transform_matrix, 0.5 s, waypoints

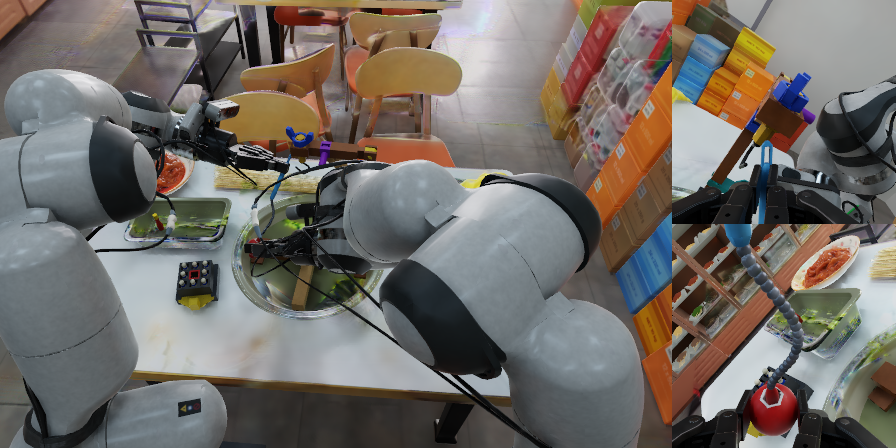R 448 226 151, 23 89 -40, 65 -44 -61, 40. L 541 163 314, -18 -97 -17, -85 7 52, 10. Camera -120 -2 952, 63 5 -78, 8 -100 0
right matrix: 0.722 0.653 0.229 0.448 0.118 -0.442 0.889 0.226 0.682 -0.615 -0.396 0.151; gripper: 0.040
left matrix: 0.496 -0.849 -0.182 0.541 -0.236 0.070 -0.969 0.163 0.835 0.524 -0.166 0.314; gripper: 0.010

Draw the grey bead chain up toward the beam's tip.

right matrix: 0.727 0.654 0.209 0.464 0.127 -0.427 0.896 0.225 0.675 -0.624 -0.393 0.161; gripper: 0.001
left matrix: 0.515 -0.835 -0.195 0.549 -0.253 0.069 -0.965 0.165 0.819 0.546 -0.176 0.301; gripper: 0.000
